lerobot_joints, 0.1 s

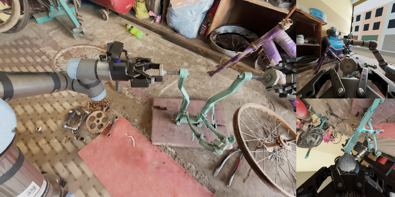R joints -86 -129 -51 -182 169 -32, 592 -279 406, -26 96 0, -83 -22 -50, 65. L joints -87 -107 -115 41 13 -5, 498 78 406, 27 -96 -1, -96 -27 11, 69. Camera 152 4 751, 54 19 -82, 33 -94 -1
{"right_j1.pos": -86.0, "right_j2.pos": -128.5, "right_j3.pos": -50.8, "right_j4.pos": -182.4, "right_j5.pos": 168.7, "right_j6.pos": -32.4, "right_grip.pos": 74, "left_j1.pos": -87.5, "left_j2.pos": -107.5, "left_j3.pos": -115.2, "left_j4.pos": 40.6, "left_j5.pos": 12.9, "left_j6.pos": -4.7, "left_grip.pos": 79}

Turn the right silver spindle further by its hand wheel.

{"right_j1.pos": -85.9, "right_j2.pos": -128.4, "right_j3.pos": -51.0, "right_j4.pos": -182.4, "right_j5.pos": 169.0, "right_j6.pos": -4.9, "right_grip.pos": 28, "left_j1.pos": -87.5, "left_j2.pos": -107.8, "left_j3.pos": -114.9, "left_j4.pos": 41.3, "left_j5.pos": 12.5, "left_j6.pos": -42.2, "left_grip.pos": 86}
